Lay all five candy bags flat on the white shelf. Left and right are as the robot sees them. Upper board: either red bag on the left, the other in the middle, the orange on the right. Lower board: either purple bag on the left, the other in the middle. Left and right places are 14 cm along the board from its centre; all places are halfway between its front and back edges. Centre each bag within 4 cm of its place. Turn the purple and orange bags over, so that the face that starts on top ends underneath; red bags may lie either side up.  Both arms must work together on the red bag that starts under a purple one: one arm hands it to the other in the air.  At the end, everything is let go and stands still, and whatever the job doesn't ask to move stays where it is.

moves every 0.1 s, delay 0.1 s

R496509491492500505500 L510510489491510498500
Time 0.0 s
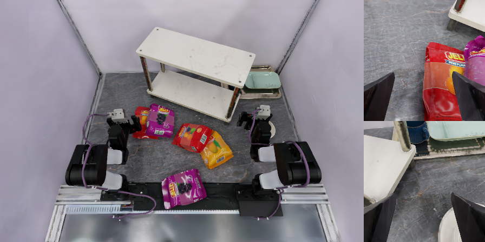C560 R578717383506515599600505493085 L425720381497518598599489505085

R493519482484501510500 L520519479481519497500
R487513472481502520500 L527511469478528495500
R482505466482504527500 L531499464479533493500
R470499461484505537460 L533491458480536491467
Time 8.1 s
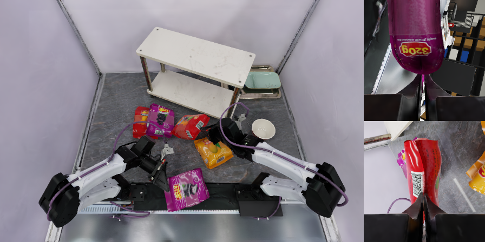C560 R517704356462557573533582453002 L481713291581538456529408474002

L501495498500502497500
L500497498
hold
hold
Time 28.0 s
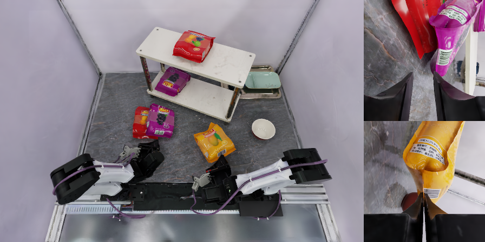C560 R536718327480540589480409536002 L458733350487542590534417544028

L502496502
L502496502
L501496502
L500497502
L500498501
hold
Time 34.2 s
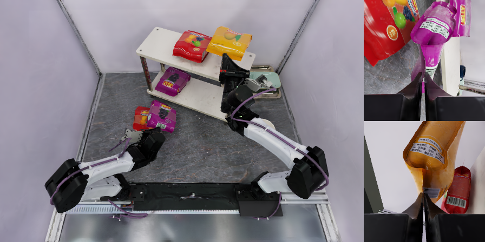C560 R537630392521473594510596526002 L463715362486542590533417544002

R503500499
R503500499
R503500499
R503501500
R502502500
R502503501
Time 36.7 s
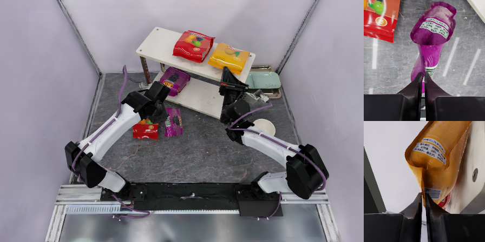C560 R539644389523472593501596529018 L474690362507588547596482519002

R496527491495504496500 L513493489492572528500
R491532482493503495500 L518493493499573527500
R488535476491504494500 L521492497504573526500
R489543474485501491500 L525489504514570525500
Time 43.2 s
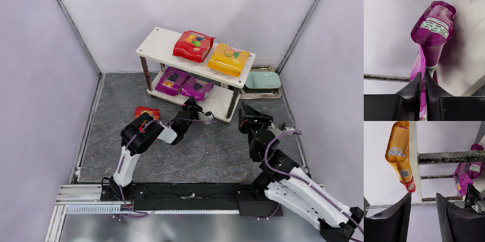C560 R554663358510504599499600496039 L509713404548505588518597485012

L493532497492499508500
L497515499495499504500
L498503500
L500502499
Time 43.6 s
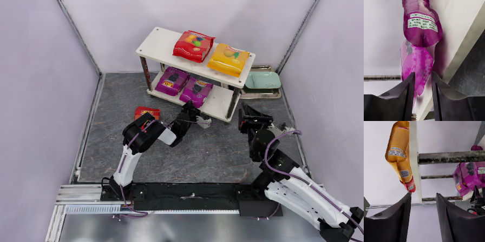C560 R554663358510504599499600496039 L507722403547514587511597478023

L496498492500500499500
L492493486502499497500
L489498476501500496500
L489503469500501495500
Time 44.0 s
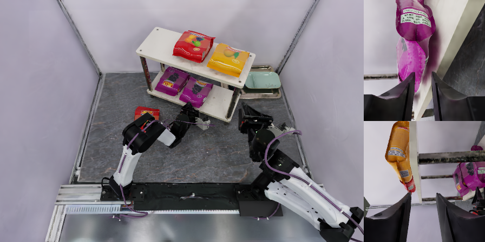C560 R554663358510504599499600496039 L505724401547516587510597477022

L488512465491503491500
L494509464485506484500
L490498471474507473500
L486490478464508464500
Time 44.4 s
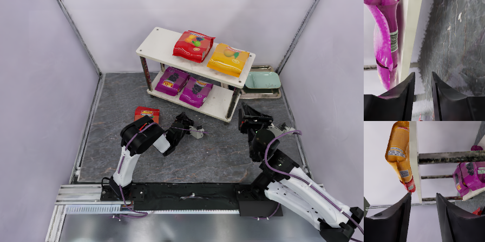C560 R554663358510504599499600496039 L498733391548527584512592464022

L473483493455505458523
L461483504449501456523
L457486509447499456517
L459488510445499456500
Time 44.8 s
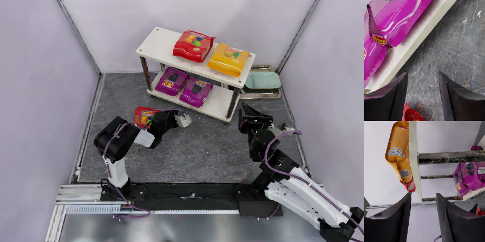C560 R554663358510504599499600496039 L484726393558533575545563437045

L460486514446498456500
L459483516447498456500
L455486515447496457489
L454496513446496457489
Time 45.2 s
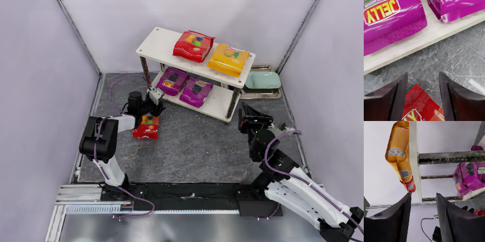C560 R554663358510504599498600496039 L464719405565537567569508428044

L454513510442496459491
L455521508441495459500
L459523507441493461500
L463521505442492461500
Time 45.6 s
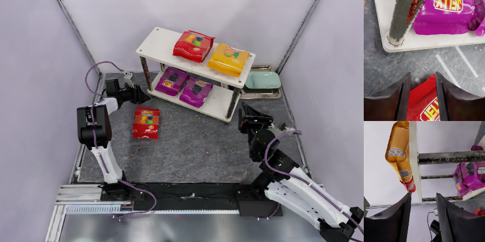C560 R554663358510504599498600496039 L443721416571541557570451448035

L469522501443490463500
L472523499445489464500
L478523494450489467500
L482521493456490471500
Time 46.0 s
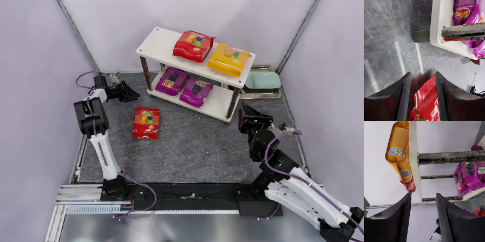C560 R554663358510504599498600496039 L428730422576543548553416491035

L488515493468493478500
L492509496479496484500
L500500496489499489500
L504495496494501491500
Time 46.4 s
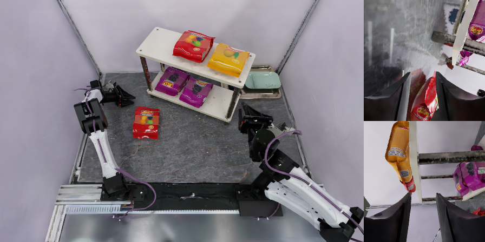C560 R554663358510504599498600496039 L421738422579544544538410522035

L506493496497502493500
L506493497499502494500
L506495497499502494500
L506496497499502494500
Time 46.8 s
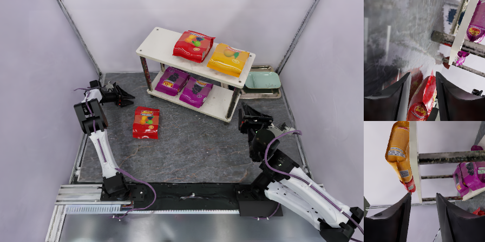C560 R554663358510504599498600496039 L421738422579543543536410525035

L505497497499502495500
L504498498500501497500
L503499499
L502499500
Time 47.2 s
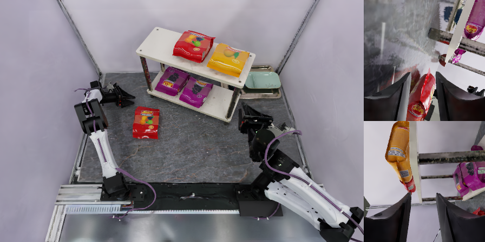C560 R554663358510504599498600496039 L422737421582540541532409526035

hold
hold
hold
hold
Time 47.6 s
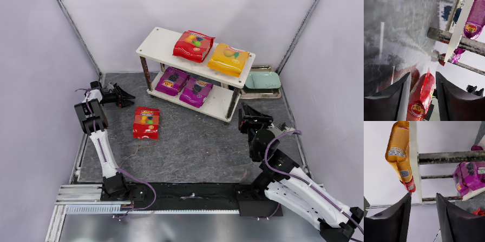C560 R554663358510504599498600496039 L423737421582540541531409526035

L499498501
L499497501
L499497501
L499496501
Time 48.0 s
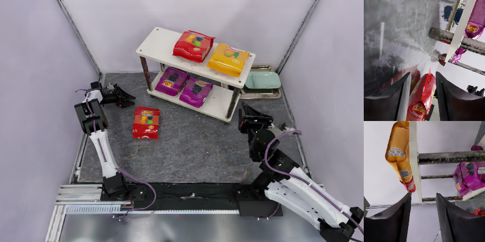C560 R554663358510504599498600496039 L423738421582540541531409526035

L499496501
L500496501
L500496500502498501500
L500496499504496502500
L504496491504496502500
L507493488505496502500
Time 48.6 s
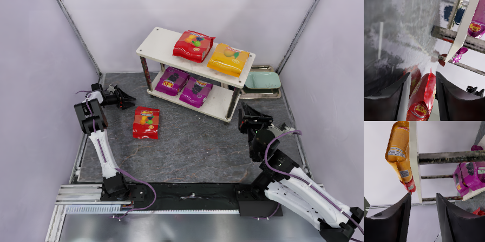C560 R554663358510504599498600496039 L424739419582539542530409528035

L509493487505498503500
L510495487504498503500
L511498487503499503500
L513500485502499503500
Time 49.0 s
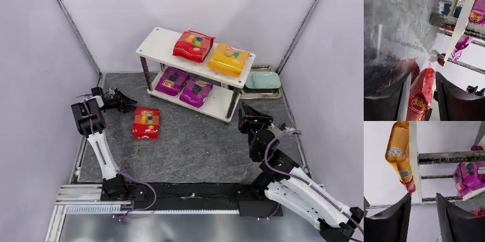C560 R554663358510504599498600496039 L426737412581539545529408527035

L514501485501500502500
L514501486500500502500
L509501493
L505501498
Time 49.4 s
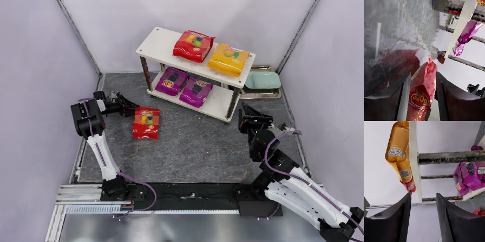C560 R554663358510504599498600496039 L430737406581539545528408528035

L502500503502500503500
L501501503501500503500
L504499505500500502466
L507496507500499502466
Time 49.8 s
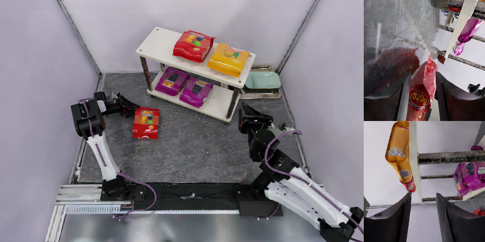C560 R554663358510504599498600496039 L431737406581539545529408527029

L511492508499500502478
L514490508498500501500
L512482506497500501500
L508475505495500501500
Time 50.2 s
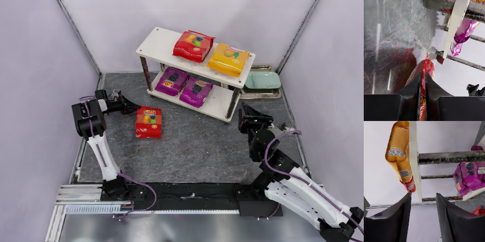C560 R554663358510504599498600496039 L433734407581538545529408526003

L504465507496499501499
L502456508497499501499
L501456508499499500499
L502457507500500498499
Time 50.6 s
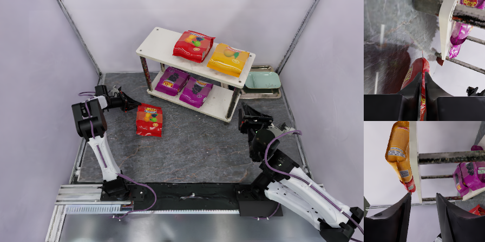C560 R554663358510504599498600496039 L434729409579542545533409527002

L504467504499501497499
L505477500498501496499
L506483498497501495499
L506484497497501495499
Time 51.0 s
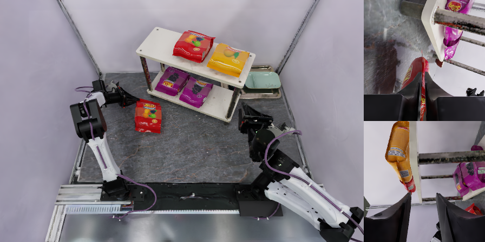C560 R554663358510504599498600496039 L433723412577543547535410525002

L506484497497501495499
L506484497497501495499
L506484498498501495499
L505484500499501496499
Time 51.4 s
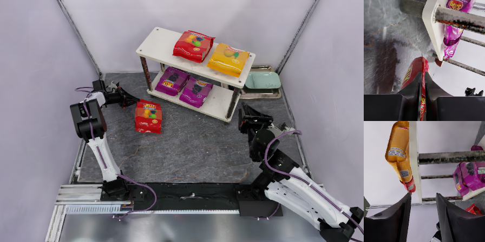C560 R554663358510504599498600496039 L434723411578543546534410527002

L503487501500501496499
L502491500501501496499
L502496498500501497499
L501500498
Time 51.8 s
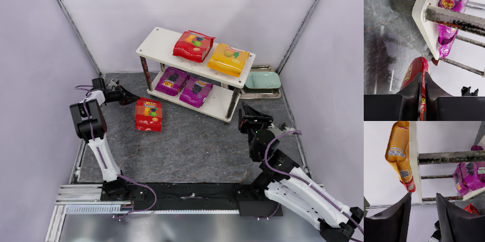C560 R554663358510504599498600496039 L434719412579542546532409527002

L500501498
L500502499
L500502499
L499503499
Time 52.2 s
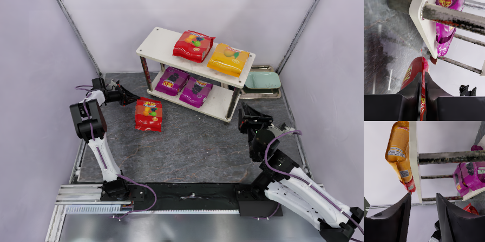C560 R554663358510504599498600496039 L435719411580540545531409527002

L499503499
R493501498500495490500 L502498495498500499499
R486502497500490479500 L505493491495499498499
R478501493502483464500 L511482484492498496499
R472500490505478453500 L516471479489496494499
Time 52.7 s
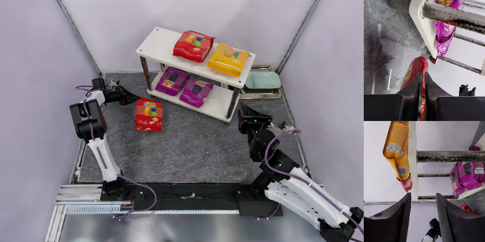C560 R553664357507504600508600495039 L435718410580540545530409528002

R468497488510474446500 L525457475486494492499
R466494486515472443500 L531449474484493491499
R464491486520471442500 L537444473483492491499
R465488485525471443500 L539443475482490492499
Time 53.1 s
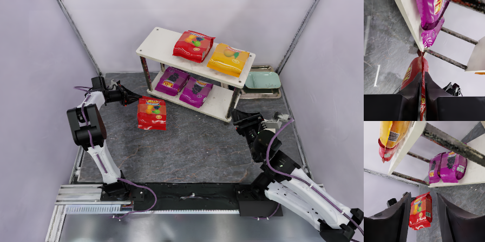C560 R545666355485502599553584506039 L442704403581539544523410538002

R465486485530472444500 L538447476482489493499
R465485484533472446500 L535453478483488494499
R464484484537473448500 L528464484486488496499
R465486485540473450500 L523474489487489498499
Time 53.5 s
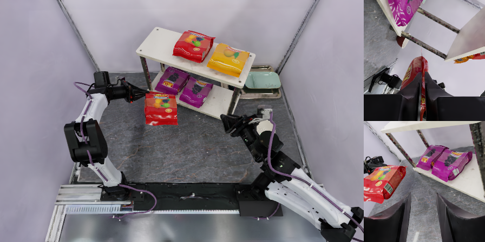C560 R536666351459497591582543539039 L456682392583536543513413547002

R465485485544474452500 L515486496491491500499
R466486485547475454500 L510495501494492502499
R465486483551475457500 L503504506496493503499
R465488482553476460500 L499510510497493504499
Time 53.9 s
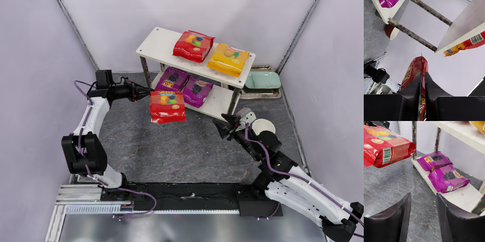C560 R527664347435492575575486564039 L463673386583535543508415552002

R466490481556477463500 L497513512498494504499
R466488479558477466500 L496514513498494504499
R467487478560478470500 L497514512499494504499
R468486477562478474500 L497513512499494504499
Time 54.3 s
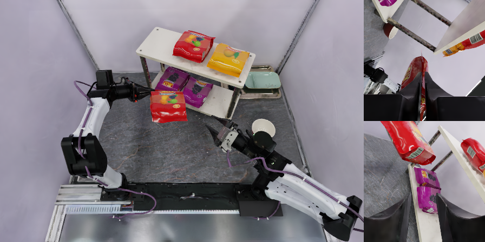C560 R518664342416491554545433559039 L463672386583535544507416554002

R470489478558480478500 L497512512500495504499
R472491479554481482500 L498507511501496503499
R479494484541486488500 L498503509502498502499
R485497489528490493500 L499502506
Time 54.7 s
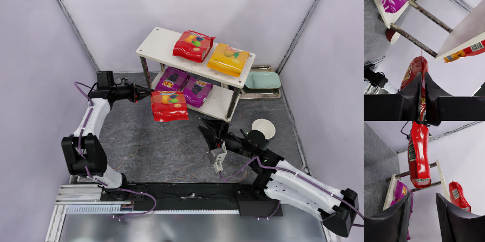C560 R510664338406493532516404525039 L462675387580539547507417556002

R492497493517494498500 L500502504
R496496495511496500500 L500502503
R498494496508498502500
R499495497505499502500
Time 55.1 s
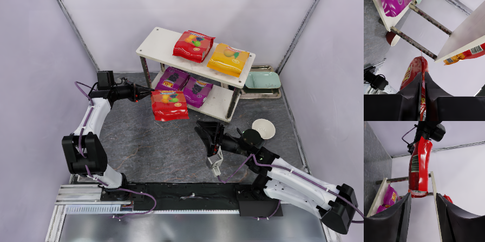C560 R507665336403494525509401511039 L462676389579539547507417556002

R499497498504499502500 L500497499
R499498499503499502500 L500497499
R499498499 L500497499
R500498499 L501497499
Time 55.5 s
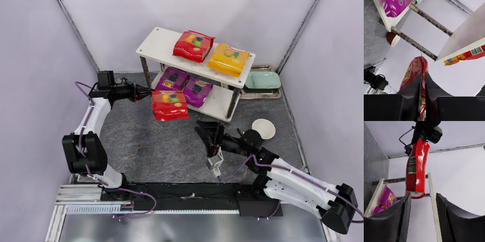C560 R507664336403493524509401508039 L462676389579539547507417556002

R500498499 L500497499
L500497499
L500497499
L501497499
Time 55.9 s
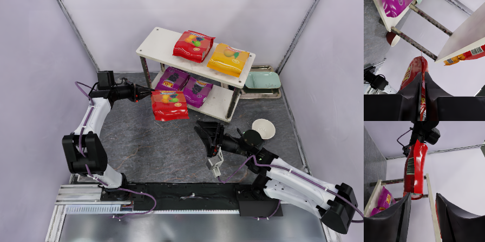C560 R506664336403491524511401506039 L462676389579539547507417556002

L501497499
L500498499
hold
hold
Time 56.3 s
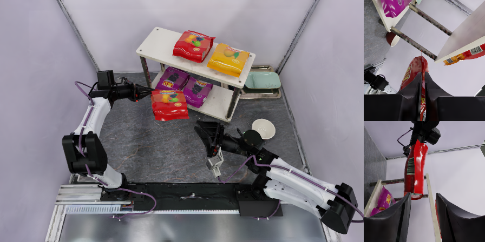C560 R506664336403491524511401506039 L462676389579539547508417555002

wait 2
R496500502502498500500
R493499505505497499500
R487502513507497498500
R484503520508497498500
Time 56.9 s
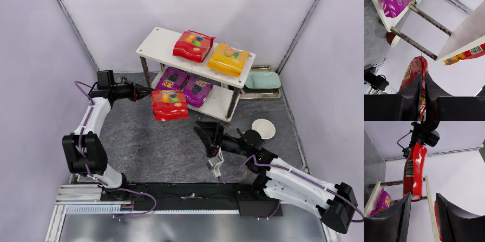C560 R505664335403491521510401505039 L462676389579539547508417555002

R482502524506499498500
R483494523505500501500
R489482514506500504500
R490474512507500506500
